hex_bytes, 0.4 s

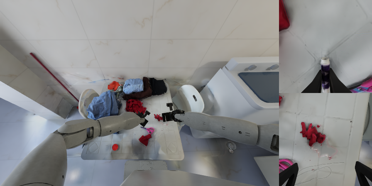R 239 777 321, -6 93 37, 99 1 14, 89. L 24 915 319, 14 98 16, 76 -1 -65, 12. Base. Camera 930, -1 81 59, 100 1 0

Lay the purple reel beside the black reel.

80080080080080080000281F87568A7D780D81EFFF800800800
